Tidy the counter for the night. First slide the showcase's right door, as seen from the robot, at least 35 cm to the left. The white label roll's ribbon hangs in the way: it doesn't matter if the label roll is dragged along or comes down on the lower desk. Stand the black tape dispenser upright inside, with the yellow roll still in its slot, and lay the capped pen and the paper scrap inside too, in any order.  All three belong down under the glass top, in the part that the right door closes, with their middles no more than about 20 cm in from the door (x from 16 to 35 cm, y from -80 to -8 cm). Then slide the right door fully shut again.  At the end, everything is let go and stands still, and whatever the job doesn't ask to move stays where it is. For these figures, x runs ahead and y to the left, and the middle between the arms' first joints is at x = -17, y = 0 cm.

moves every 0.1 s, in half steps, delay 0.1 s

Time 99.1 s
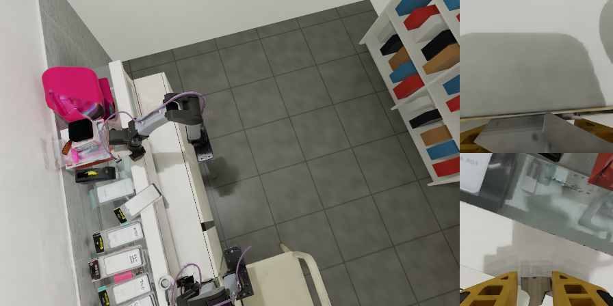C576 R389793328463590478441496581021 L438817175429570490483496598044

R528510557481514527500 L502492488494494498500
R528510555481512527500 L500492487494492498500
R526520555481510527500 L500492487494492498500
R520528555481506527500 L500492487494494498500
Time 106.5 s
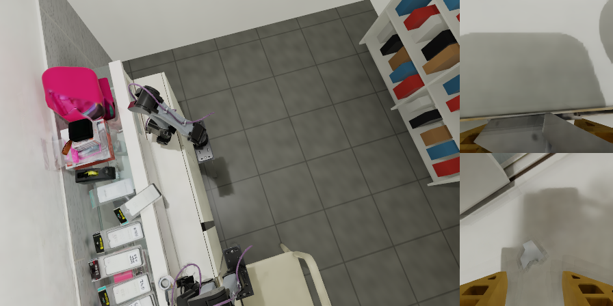C576 R407843362461592501514505599037 L438817175429570490483496598044

R513508487509438505500 L500492487494494498500
R510506489508438507500 L500492487494492498500
R508508488508438507500 L502492488494492498500
R507508485505452504500 L500492487494492498500
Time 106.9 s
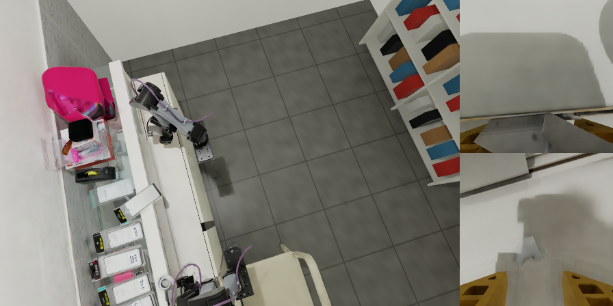C576 R407843363459591495488500599037 L438817175429570490483496598044

R510508482502466501500 L502492488494492498500
R513508479499480497500 L502492488494492498500
R517508480496488494500 L500492487494492498500
R516508482496492494500 L500492487494492498500
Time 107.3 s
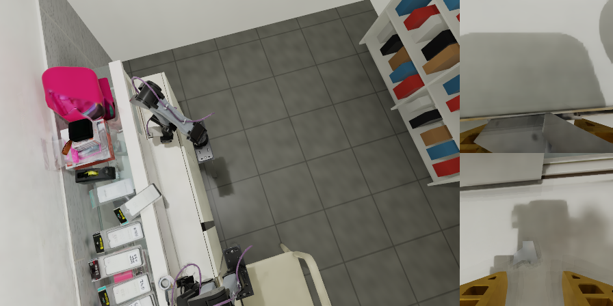C576 R406843363457590493476496597037 L438817175429570490483496598044

R516508482496494494500 L502492488494492498500
R513508485495496496500 L500492487494494498500
R513506487495496496500 L502492488494492498500
R509502490 L500492487494492498500
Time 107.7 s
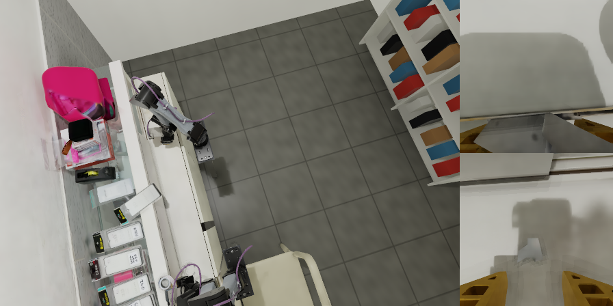C576 R407844361459591491474498596037 L438817175429570490483496598044

R506500496 L500492487494492498500
L500492487494492498500
L500492487494492498500
L500492487494492498500
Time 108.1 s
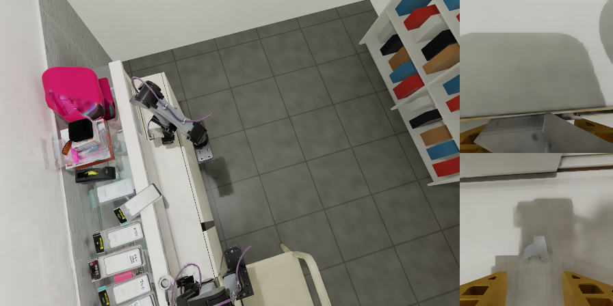C576 R408845361459591489473499596037 L438817175429570490483496598044

L500492487494492498500
R491508501501498503500 L502492488494494498500
R485516499501494503500 L500492487494492498500
R486518498499494504500 L500492487494492498500
R476516503502494507500 L502492488494492498500
R471512505503496509500 L500492487494492498500
R472512503504498508500 L502492488494492498500
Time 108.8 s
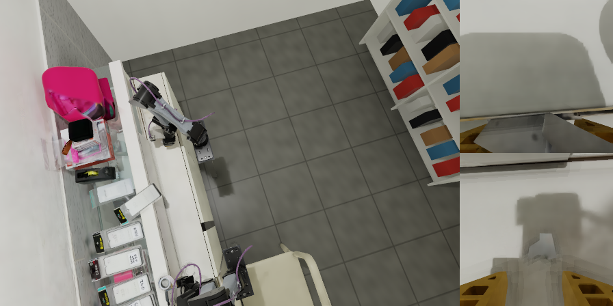C576 R408848360462591487471501596037 L438817175429570490483496598044

R475508505504498508500 L500492487494492498500
R478506503504498508500 L500492487494492498500
R480508504504500508500 L500492487494492498500
R480508502504500508500 L502492488494492498500
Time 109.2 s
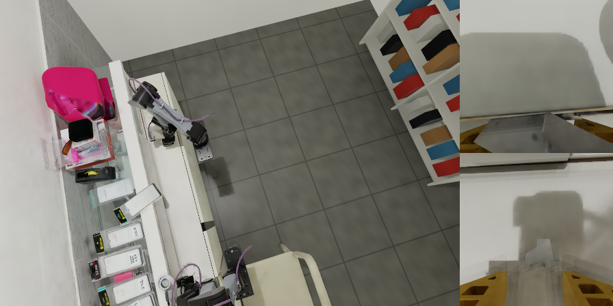C576 R407850360461591487471501596037 L438817175429570490483496598044

R480506504504500508500 L502492488494492498500
R480502504504500508500 L500492487494492498500
R479500506504500508500 L500492487494492498500
R482498505504500506500 L500492487494492498500
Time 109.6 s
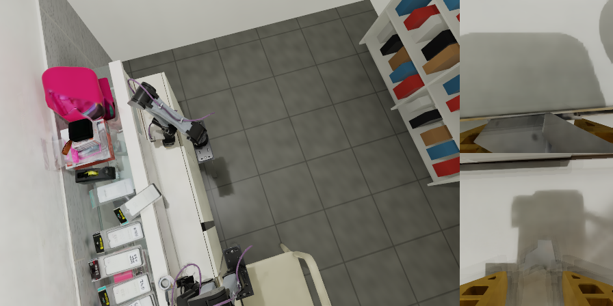C576 R407851360461591487470501595037 L438817175429570490483496598044

R482498503503500505500 L500492487494492498500
R484498503503500505500 L500492487494492498500
R484498503503500505500 L502492488494492498500
R486498504 L502492488494492498500
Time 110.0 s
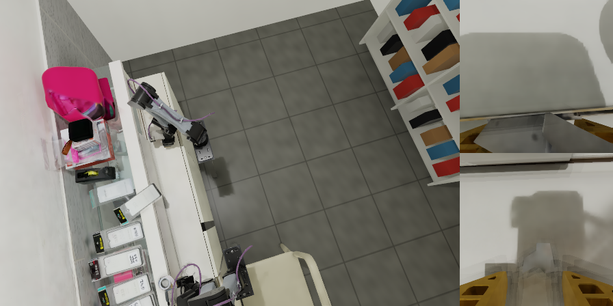C576 R406851360460591487470500595037 L438817175429570490483496598044

R491500503 L500492487494492498500
R495500503 L500492487494492498500
L500492487494494498500
L500492487494494498500
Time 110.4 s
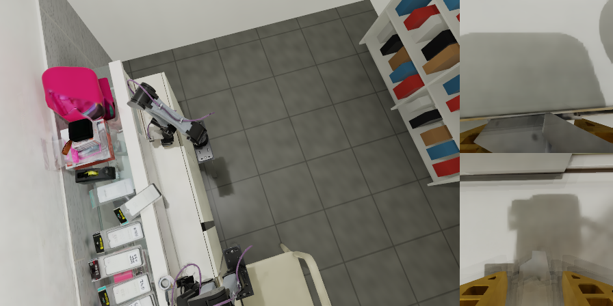C576 R405851360458590488470499595037 L438817175429570490483496598044

L500492487494492498500
L500492487494492498500
R502504501 L500492487494492498500
R502508501 L500492487494492498500
R502512501 L500492487494492498500
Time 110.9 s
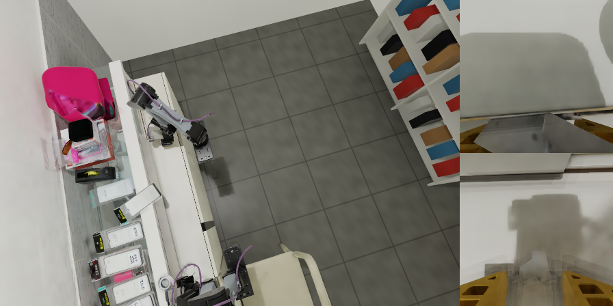C576 R405851360459590488470499595037 L438817175429570490483496598044

R499512502 L502492488494492498500
R497510503 L500492487494492498500
R497508503 L502492488494492498500
R497504503 L500492487494494498500
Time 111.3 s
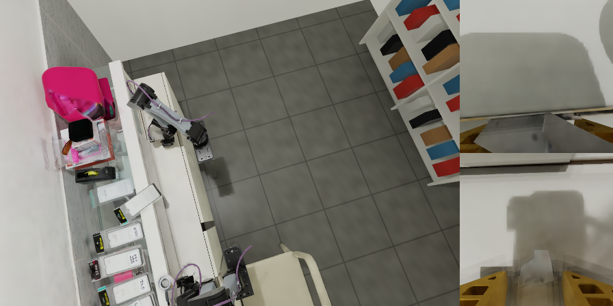C576 R405853360459590488470500595037 L438817175429570490483496598044

L500492487494492498500
L500492487494492498500
L500492487494492498500
L500492487494492498500
L500492487494492498500
L500492487494492498500
L500492487494494498500
R500502500506500502500 L500492487494492498500
R497502501511500504500 L500492487494492498500
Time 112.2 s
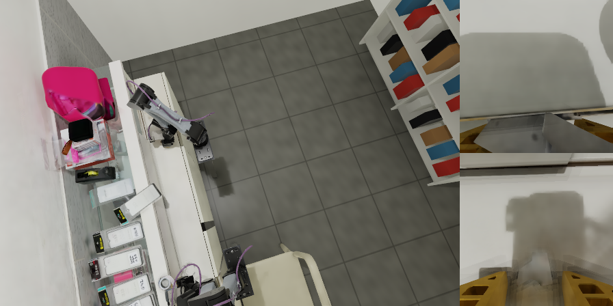C576 R405853360458590488470499595037 L438817175429570490483496598044

R500506500510500501500 L500492487494492498500
R501508503508502501500 L500492487494492498500
R507510504505504497496 L500492487494492498500
R510512503504502495500 L500492487494494498500
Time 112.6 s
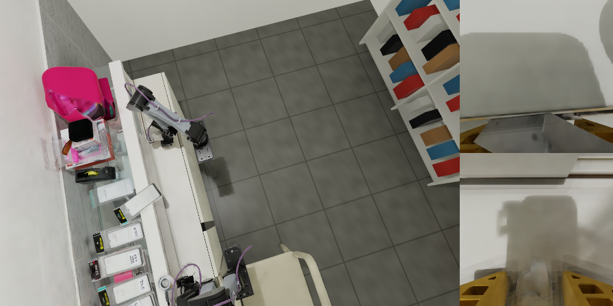C576 R403853360455589490469495595036 L438817175429570490483496598044

R511512504502502492494 L500492487494492498500
R513512504502502492495 L500492487494492498500
R513512506504502493500 L500492487494492498500
R512512508504502493500 L500492487494494498500
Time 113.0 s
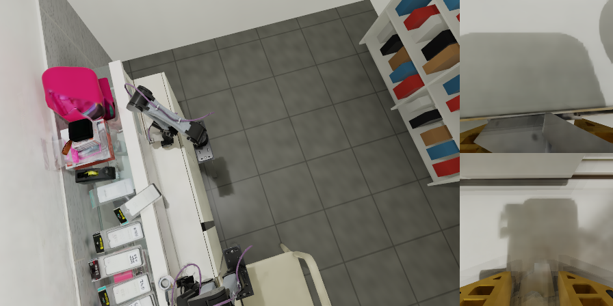C576 R403853359454588489469496595030 L438817175429570490483496598044

R512512508504502493500 L500492487494492498500
R512512508504502493500 L502492488494492498500
R512512508504502493500 L500492487494492498500
R512512508504502493500 L502492488494494498500
R512512508504502493500 L502492488494492498500
R512512508505502491500 L500492487494494498500
R512512508505502491500 L500492487494492498500
R512512508505502491500 L500492487494492498500
R512512508505502491500 L500492487494492498500
R512512508505502491500 L500492487494492498500
R514508509502502492500 L500492487494492498500
R518504510502502492500 L500492487494492498500
R516504509502502492500 L500492487494492498500
R516506507503502490500 L500492487494492498500
R514506509502502492500 L500492487494492498500
R516506507502502492500 L502492488494492498500
R520508509502502492500 L500492487494492498500
R526512511503502490500 L500492487494494498500
R524512510502502492500 L500492487494492498500
R528516511502502492500 L500492487494492498500
R532520512503502490500 L500492487494492498500
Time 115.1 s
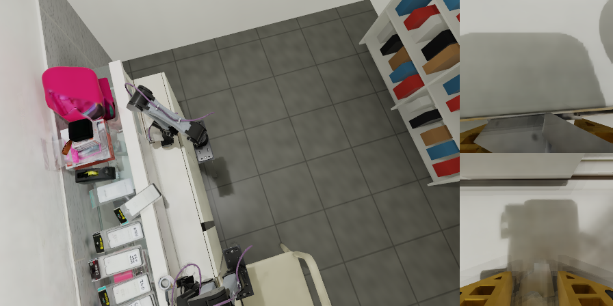C576 R403853359453588488469496595030 L438817175429570490483496598044

R530520512504502489500 L502492488494492498500
R530520512504502487500 L500492487494492498500
R532520512504504487500 L500492487494492498500
R532518512504504487500 L500492487494492498500
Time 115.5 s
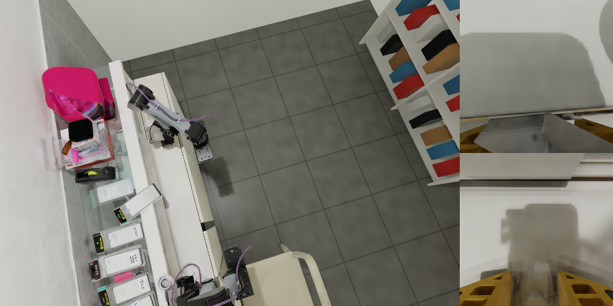C576 R403853359452587487468496595030 L438817175429570490483496598044

R532518512505504485500 L500492487494494498500
R530520512507504485500 L500492487494492498500
R532520512507504485495 L500492487494492498500
R532520512505504485495 L500492487494492498500
